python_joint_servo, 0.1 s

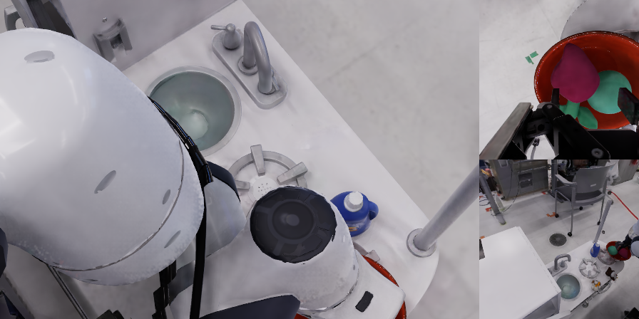R joints -7 74 -11 -95 5 179 12, 587 -224 118, 14 -20 -97, 45 89 -12, 65. Camera 418 -250 983, 20 29 -94, 82 -58 0
arm.servo_j([-0.129, 1.289, -0.196, -1.651, 0.086, 3.122, 0.201])
arm.gripper.move(0.065)

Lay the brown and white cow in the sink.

arm.servo_j([-0.039, 1.186, -0.188, -1.811, -0.068, 3.020, 0.040])
